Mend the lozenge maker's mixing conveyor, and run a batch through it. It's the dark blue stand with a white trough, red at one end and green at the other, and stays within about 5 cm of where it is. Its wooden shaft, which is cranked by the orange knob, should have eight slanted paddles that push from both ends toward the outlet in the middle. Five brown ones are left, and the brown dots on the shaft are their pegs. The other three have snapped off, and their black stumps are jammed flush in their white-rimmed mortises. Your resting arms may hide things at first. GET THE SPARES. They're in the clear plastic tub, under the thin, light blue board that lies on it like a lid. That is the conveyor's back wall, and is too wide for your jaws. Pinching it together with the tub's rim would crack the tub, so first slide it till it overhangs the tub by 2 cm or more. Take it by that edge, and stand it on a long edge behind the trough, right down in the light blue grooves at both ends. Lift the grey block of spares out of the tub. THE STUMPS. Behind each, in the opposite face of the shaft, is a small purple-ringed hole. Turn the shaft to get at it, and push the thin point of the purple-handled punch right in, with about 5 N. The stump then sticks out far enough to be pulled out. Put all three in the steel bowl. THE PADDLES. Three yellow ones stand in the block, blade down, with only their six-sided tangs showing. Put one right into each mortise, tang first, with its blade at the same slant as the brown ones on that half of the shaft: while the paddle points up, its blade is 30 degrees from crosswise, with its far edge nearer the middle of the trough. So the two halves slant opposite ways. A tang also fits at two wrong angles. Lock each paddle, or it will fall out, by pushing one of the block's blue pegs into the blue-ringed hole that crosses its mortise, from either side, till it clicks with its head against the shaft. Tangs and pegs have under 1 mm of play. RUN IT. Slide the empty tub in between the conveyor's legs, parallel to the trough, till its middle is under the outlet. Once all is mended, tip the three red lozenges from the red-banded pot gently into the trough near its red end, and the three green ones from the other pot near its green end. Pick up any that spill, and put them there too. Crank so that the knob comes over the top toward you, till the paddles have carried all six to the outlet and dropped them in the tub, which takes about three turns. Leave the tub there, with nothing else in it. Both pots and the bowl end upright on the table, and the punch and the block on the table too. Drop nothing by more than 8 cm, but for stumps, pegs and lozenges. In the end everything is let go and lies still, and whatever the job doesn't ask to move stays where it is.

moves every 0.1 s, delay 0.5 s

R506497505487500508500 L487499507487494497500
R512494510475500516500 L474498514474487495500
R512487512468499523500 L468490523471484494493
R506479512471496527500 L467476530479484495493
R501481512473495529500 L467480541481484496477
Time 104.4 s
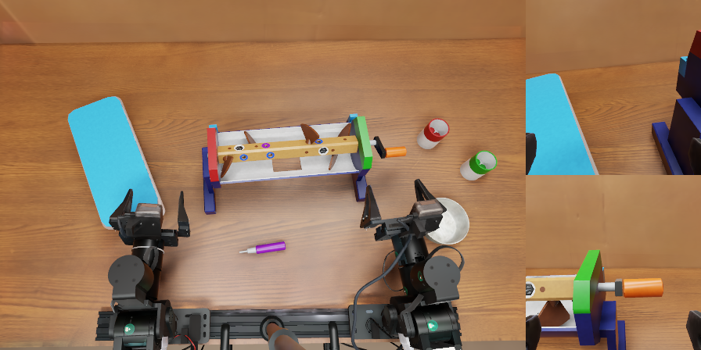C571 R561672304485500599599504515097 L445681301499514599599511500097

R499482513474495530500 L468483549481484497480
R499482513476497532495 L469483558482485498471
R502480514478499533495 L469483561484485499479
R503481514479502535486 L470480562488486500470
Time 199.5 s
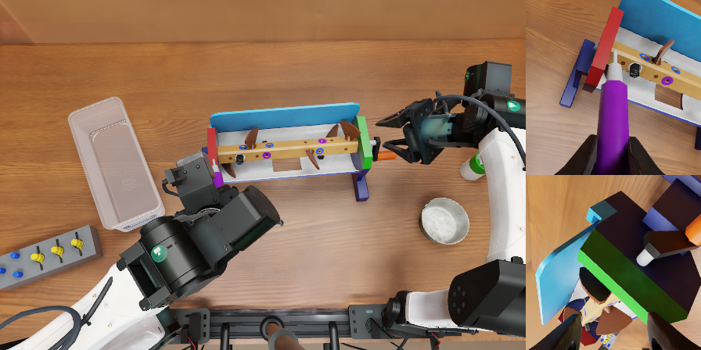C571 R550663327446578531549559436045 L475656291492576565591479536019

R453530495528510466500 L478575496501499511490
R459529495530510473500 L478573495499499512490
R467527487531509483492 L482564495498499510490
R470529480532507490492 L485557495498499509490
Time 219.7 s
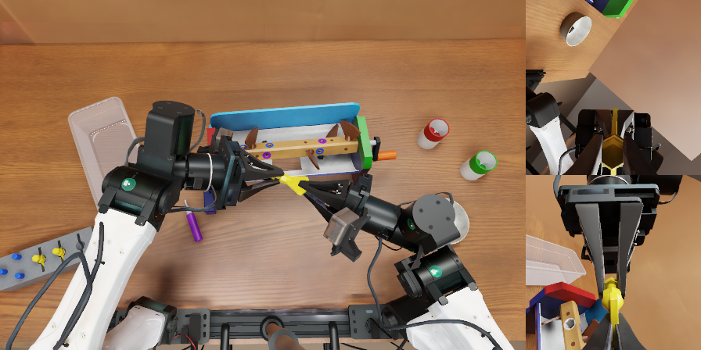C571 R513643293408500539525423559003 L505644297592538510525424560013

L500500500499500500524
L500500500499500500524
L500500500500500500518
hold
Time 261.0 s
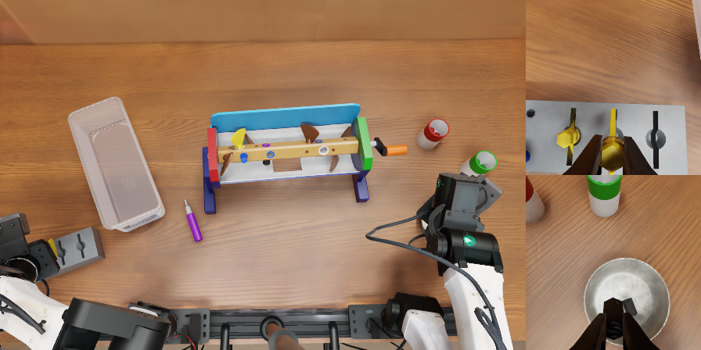C571 R600691296550577540566496425013 L384696275479583553593499537013

R499504500
R499505499
R499505499
R499504499
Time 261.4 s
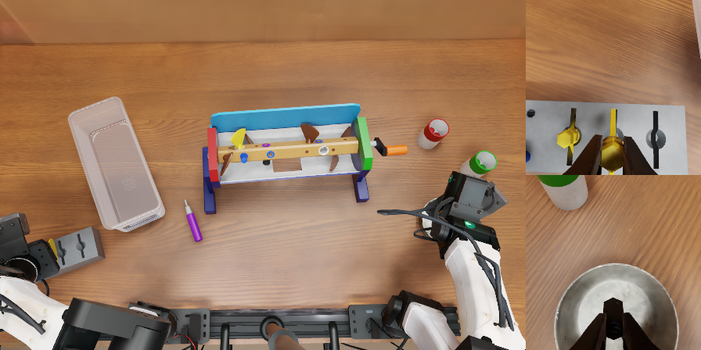C571 R606704297549581533555500417013 L384696275479582553593500537013

R500503499
hold
hold
hold
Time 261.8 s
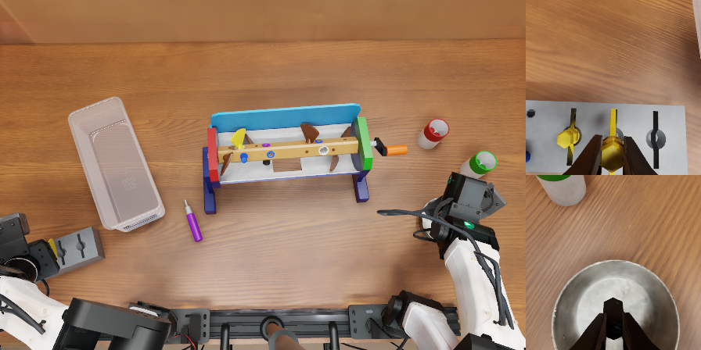C571 R606705297549581533555500417013 L384696275479582553593500537013

hold
R496514500 L520479512503501493490
R492527499500498500500 L539459524506503487490
R493525496498498501528 L554448531509503483490
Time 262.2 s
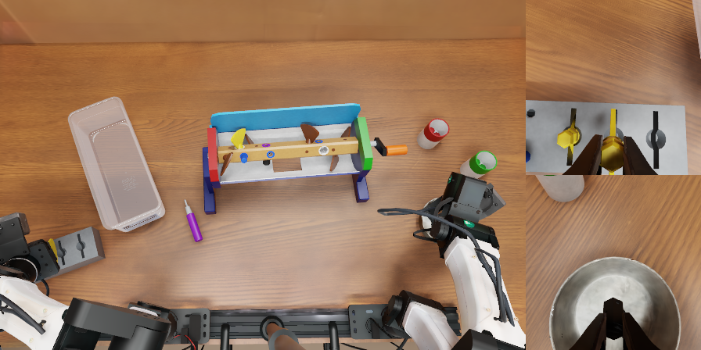C571 R606705297548582532555500416013 L384696275479582553593500537013

R494514496497498500528 L560447532511501481490
R498502500500499500515 L567453530511500476490
R500500500500500499500 L570455529511499473490
R497470507505497498500 L572455528510498471490
R494439516509493497500 L575454526508498469490
R478432525516479495500 L577456522504498467490
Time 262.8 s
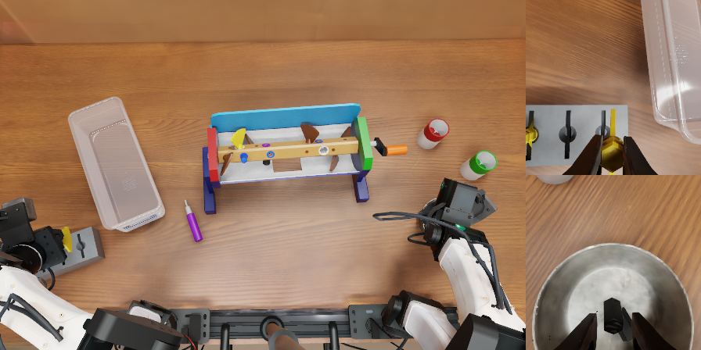C571 R605712295547582531554500416040 L400683282496583556593483532013

R463440531520465495500 L578459518500498466490
R451458524516456495500 L578464513495499465490
R447465524514452494500 L577467510490499465490
R445469524513451492500 L575472507485500465490
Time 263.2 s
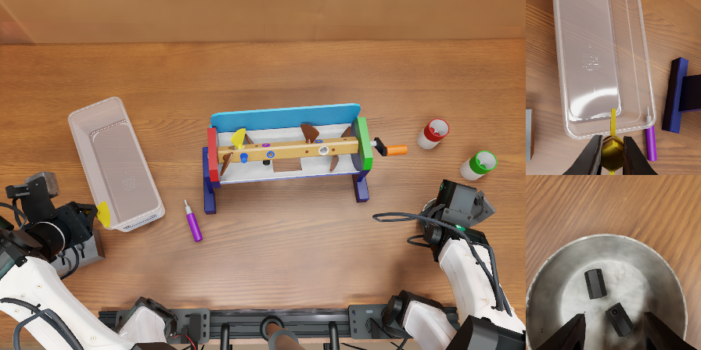C571 R604709293546584529555499416040 L422669292518577562587458526013

R443468523514450491500 L574476505481501466490
R445469517516452490500 L574481501475502466490
R447469512517453489500 L576482497472504467490
R446468505519454487500 L578483494469506468490
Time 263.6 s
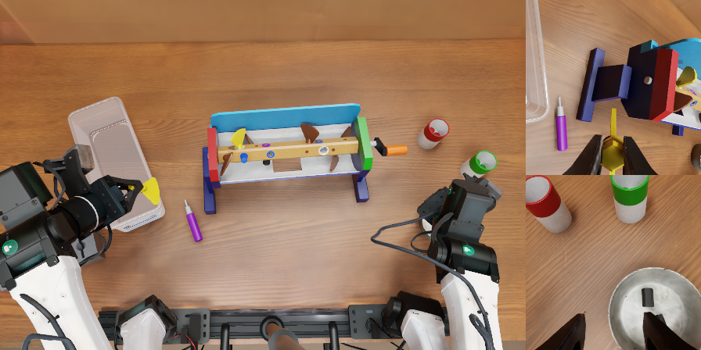C571 R594690303534570563580514441040 L448657298543568559573435522013

R444467500521454486500 L580484491466507468490
R444467493523454485500 L578487488464508468490
R445468487525455484500 L575488484462508469490
R444468480527456482500 L547497483467505478490
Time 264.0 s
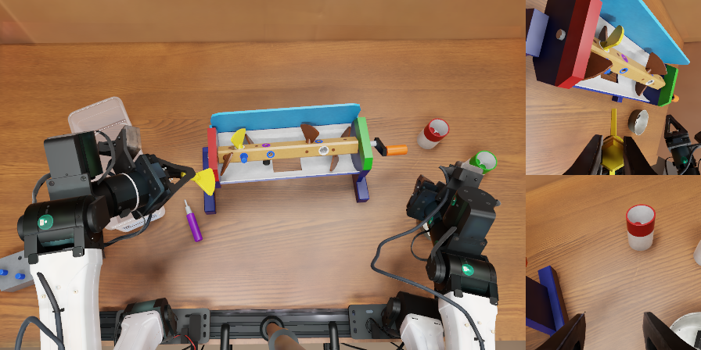C571 R582680309511556582597514478040 L469651301564562545555422528013

R444468474529456481500 L521511482470502489490
R443467466532457481495 L505515488479500496490
R443468460534457481495 L502514492487501498490
R445464456535459481495 L502514494491501499490
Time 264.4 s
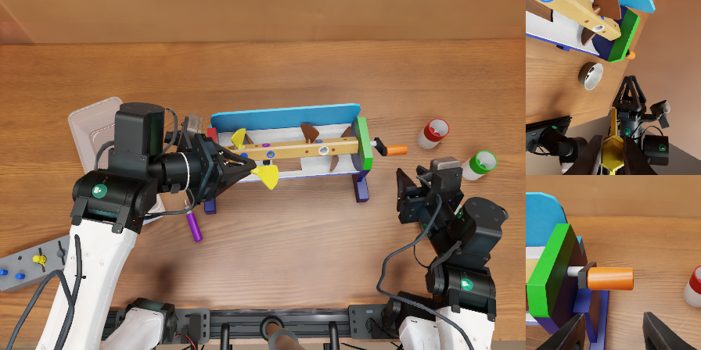C571 R566668310475534591596499527040 L500641302588542523531414540013

R448457454537460480500 L502515494493502500490
R450461455536461481500 L501511496495501500490
R453463457535462482500 L501506497
R455476468527469486500 L501503498
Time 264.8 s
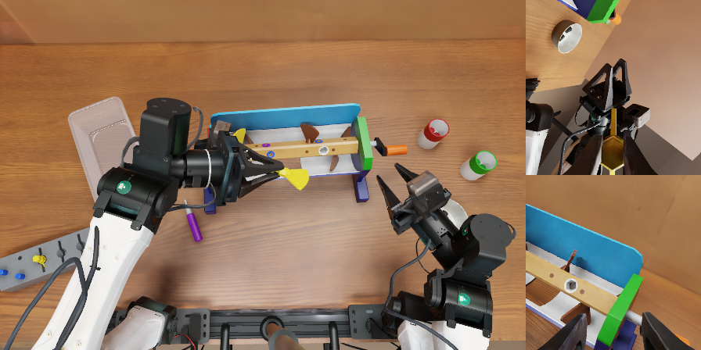C571 R553657304448514584580473554037 L505641299592537515523420556013

R458488478520476490500 L501502499
R463494494513487494500
R468494508509497497500
R482493513506504498500
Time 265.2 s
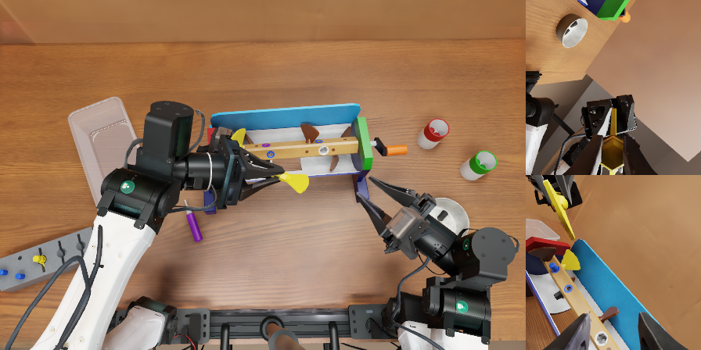C571 R539646293421500561549439563033 L505644298592537512523424560013

R494491512505506499500
R500488507506506500500
R500487502506503500500
R499487500505501500500
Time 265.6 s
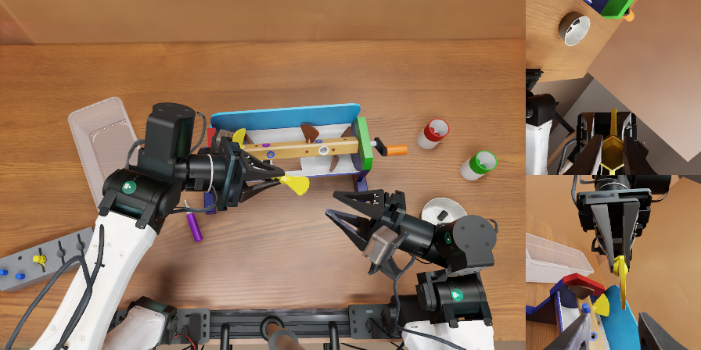C571 R523645286406499535524426563033 L505644297592537511523425561013

R499487499505501500500
R499489499504500500500
R499494499
R499497499
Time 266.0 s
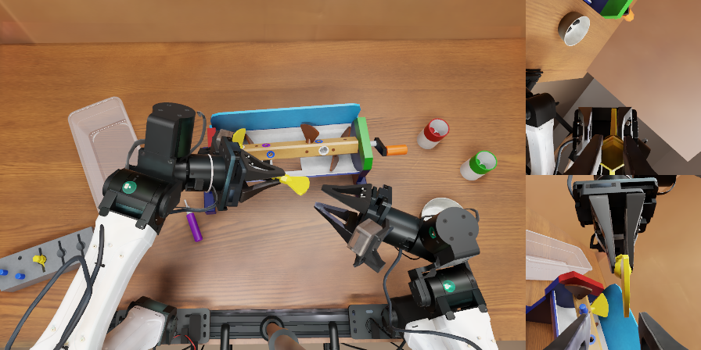C571 R521646289408500539526426562033 L505644297592537511523424561013

hold
hold
hold
hold
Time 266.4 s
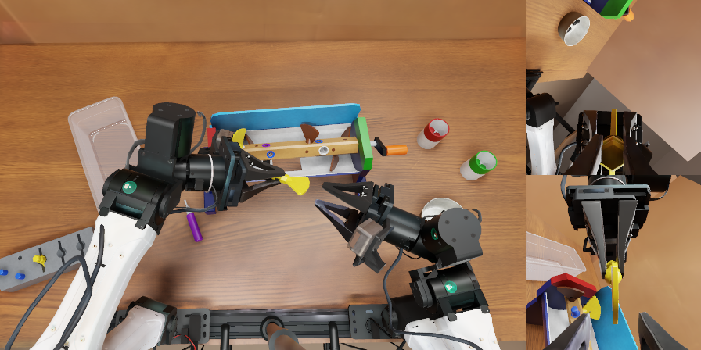C571 R521643289408499540527423558033 L505644297592537511523424561013

hold
R494501503499498500500
R489501505499497500500
R487501508498497500500
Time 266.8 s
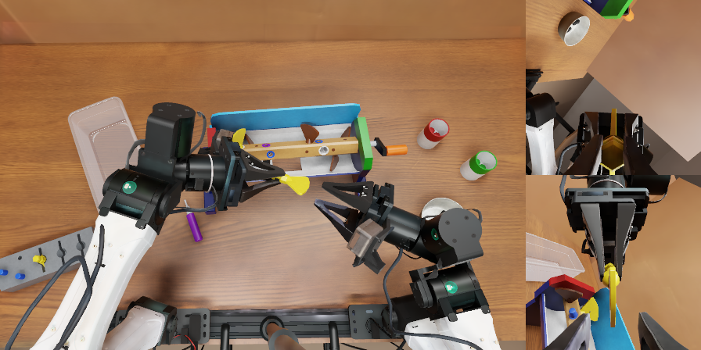C571 R521642289408498540526423558033 L505644297592537511523424561013

R491502507
R493500506499500501485
R493499505500500501485
R492500505499500501493
R492501506
R493500506
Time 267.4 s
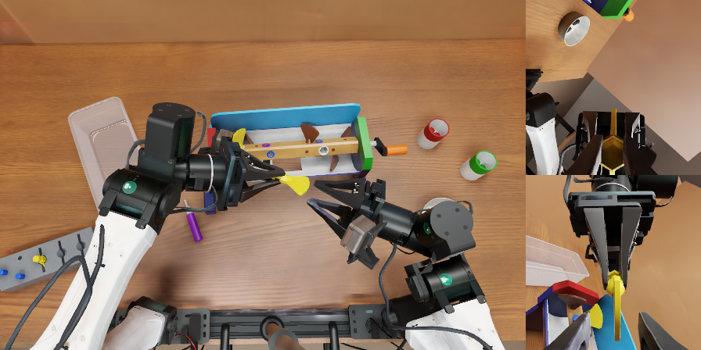C571 R518643290407499536524424560033 L505644297592537511523424561013

R494499506
R497499505
R499499504
R500499502
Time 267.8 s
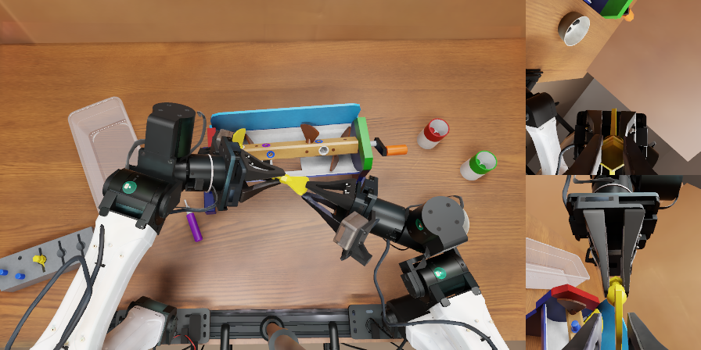C571 R515643291406499535523423560019 L505644297592537511523424561013

hold
hold
hold
hold
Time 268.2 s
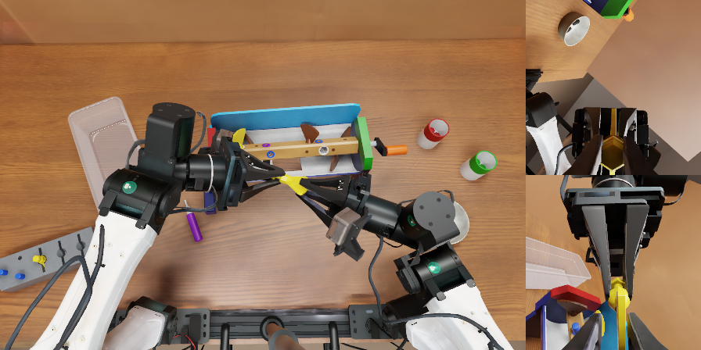C571 R513644292407500536523424561019 L505644297592537511523424561013

hold
hold
hold
R500500500500500500482
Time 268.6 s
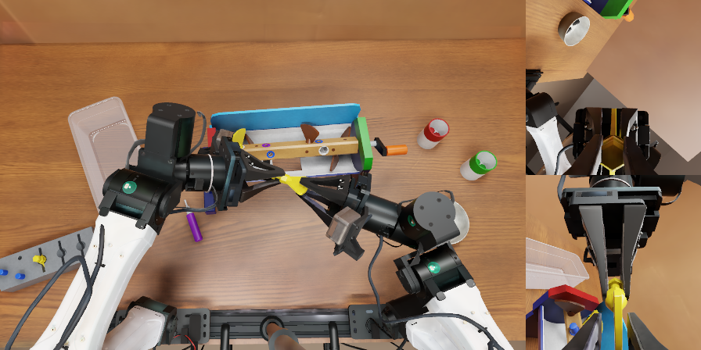C571 R513643293407499536524424560019 L505644297592537511523424561013

R500500500500500500482
hold
hold
hold
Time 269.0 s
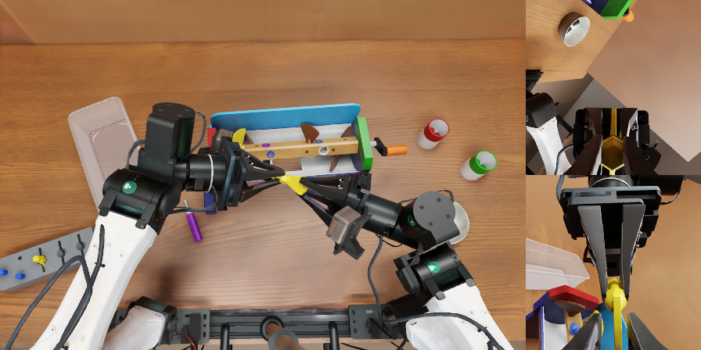C571 R513643293407499536524425561019 L505644297592537511523424561013

hold
hold
hold
L500499499500500500524
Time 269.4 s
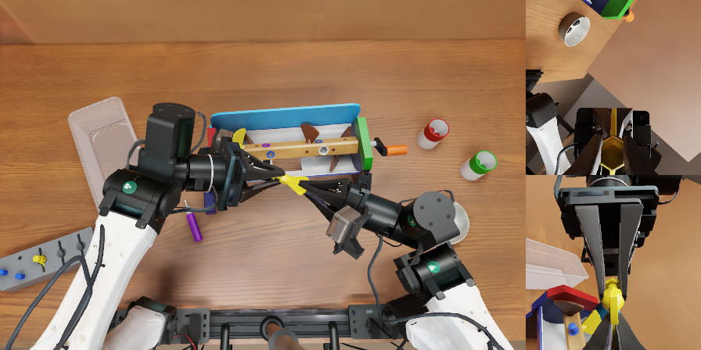C571 R513643293407499537525424561003 L505644297592537511524424561014

L500499500500500500524
L500499500500500500518
hold
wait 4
L485487501502500500500
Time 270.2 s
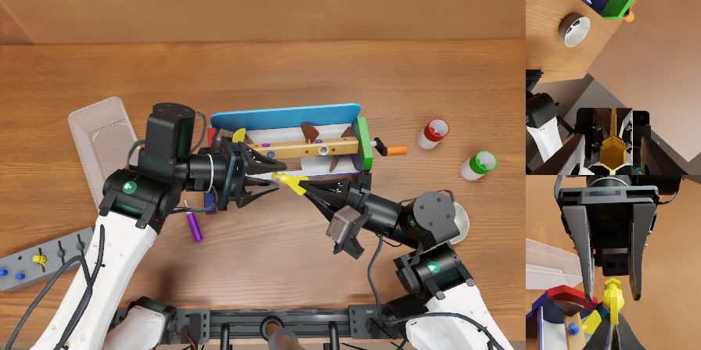C571 R513643293407499537525424561003 L505644297592537511524424561036

L470475501504499500500
R507502498498502499498 L458473505510498501500
R515504497497504499498 L454478506514499504500
R518500498490511500498 L444499508516499512500
R517500500482516500498 L435512514520498520500
R518502508474525499498 L427520518524497526500
R519500515470531499498 L422525519524497531500
R522507522469537496498 L422532514519498532500
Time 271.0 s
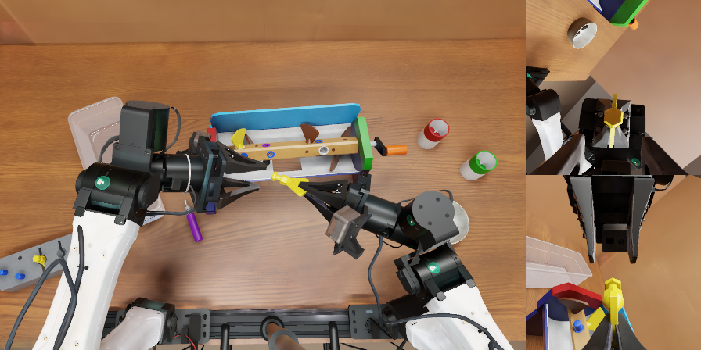C571 R514645292407502537524426563003 L492642296589543513524430567036

R525512527469542494498 L423539508513498531500
R528515529474545492498 L423538501508499530500
R531515530479547491498 L424539495505499529500
R534512529486549488498 L424539489501500527500
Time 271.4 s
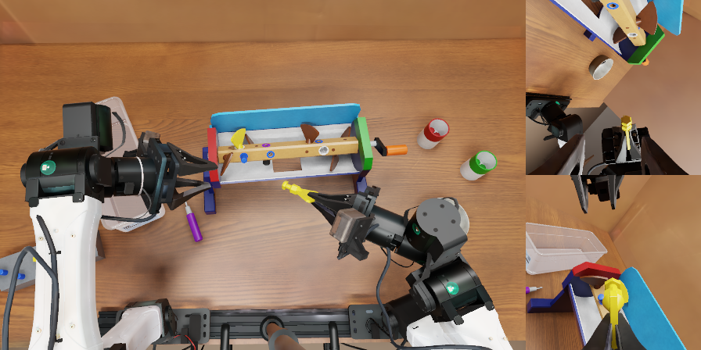C571 R518649290415520548531446578003 L470648299577558526533429562036

R535509528491550486498 L425538484499501525500
R533509530496546487498 L425537478496503524500
R530508532500541489498 L426537473494505522500
R528517532502531492498 L423531469493506523500
